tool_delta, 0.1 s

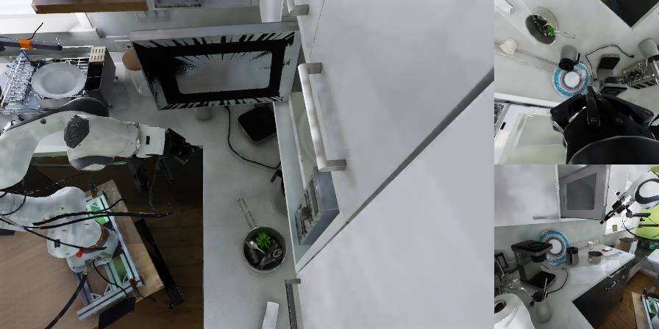R -145 818 471, 63 72 29, -49 8 87, 0. Camera 1315, 1 89 46, 100 -1 0

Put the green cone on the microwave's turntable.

R510436561499516494501
